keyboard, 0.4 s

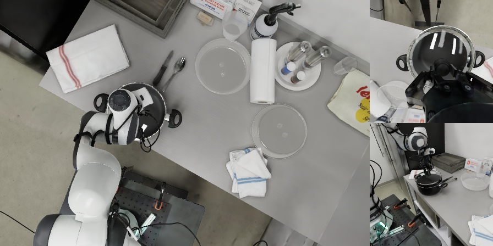R -191 1361 153, 0 100 1, -96 0 28, 46. Camera 1544, 1 100 8, 100 -1 0

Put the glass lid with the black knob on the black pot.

> f9 w3 i2 x40
